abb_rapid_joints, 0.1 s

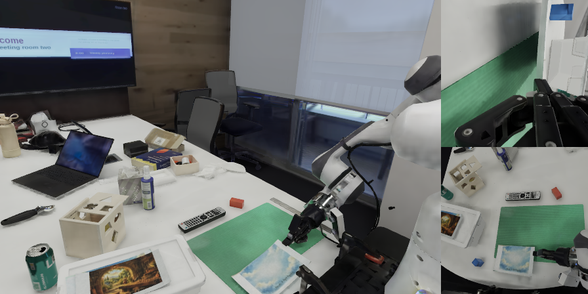R joints -77 70 31 -112 13 125 -58, 387 -99 56, 8 90 -42, 5 42 91, 1. Camera -35 570 662, 71 -62 -34, -65 -76 2
MoveAbsJ [-77.4,70.5,31.1,-111.7,13.3,124.9,-58.5], vmax, fine, tool0;
g_MoveTo 1.2;

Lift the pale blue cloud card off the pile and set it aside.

MoveAbsJ [-77.1,72.8,31.2,-110.9,12.1,125.2,-59.0], vmax, fine, tool0;
g_MoveTo 0.3;
